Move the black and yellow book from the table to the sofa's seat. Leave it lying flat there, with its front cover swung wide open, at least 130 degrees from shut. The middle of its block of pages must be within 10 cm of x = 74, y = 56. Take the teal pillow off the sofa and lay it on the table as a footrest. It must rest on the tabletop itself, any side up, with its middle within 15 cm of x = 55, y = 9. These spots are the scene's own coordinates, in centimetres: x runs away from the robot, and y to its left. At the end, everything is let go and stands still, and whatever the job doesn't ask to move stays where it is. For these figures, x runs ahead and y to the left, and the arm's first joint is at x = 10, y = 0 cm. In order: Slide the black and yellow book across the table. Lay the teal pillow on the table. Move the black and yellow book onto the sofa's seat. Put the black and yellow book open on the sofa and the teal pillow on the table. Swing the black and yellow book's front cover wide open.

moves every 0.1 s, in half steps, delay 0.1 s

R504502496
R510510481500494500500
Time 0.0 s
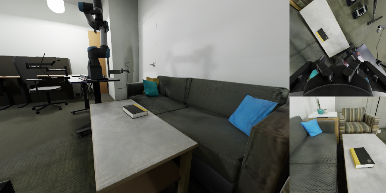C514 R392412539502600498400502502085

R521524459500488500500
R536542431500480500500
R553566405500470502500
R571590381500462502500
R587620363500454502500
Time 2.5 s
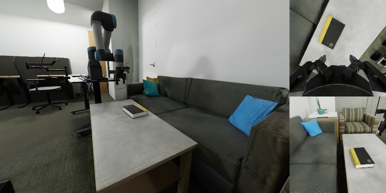C514 R444533501500600500451500413085

R501676582500464500500
R495664583500466500500
R493644575500470500500
R491608561502478502500
R493572543502486502500
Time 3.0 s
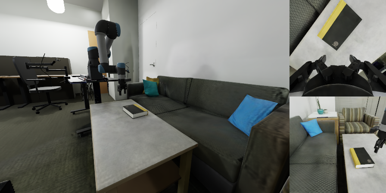C514 R445562513500600500470500405085

R495542527502492502500
R496524517
R497514510
R497508508
R497506506
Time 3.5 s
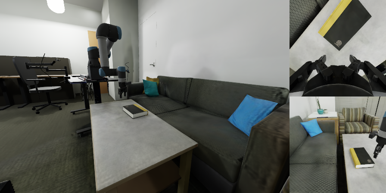C514 R445568517500600500474500403085

R498504504
R498502504
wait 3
R498512500
R500524498
R500536496
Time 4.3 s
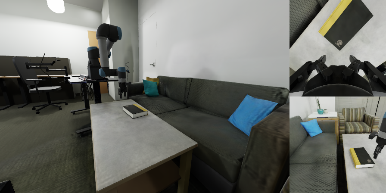C514 R444570518500600501474501403085

R501542494498498500500
R501546492
R501546492
R501546492
R503548492
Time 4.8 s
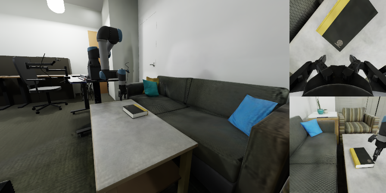C514 R444576518499600500475500403085

R503548492
R503548490
R503548490500498498500
R501548490
R501548490
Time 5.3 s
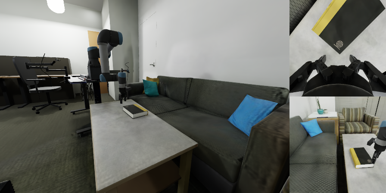C514 R444583517499600500476500403085

R501548490
R501548490
R503548490
R503548490
R503548492
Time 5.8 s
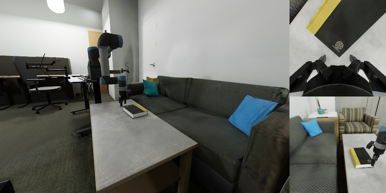C514 R444590516500600500476500403085

R505548491
R507548491
R509548493
R511544493
R521536492
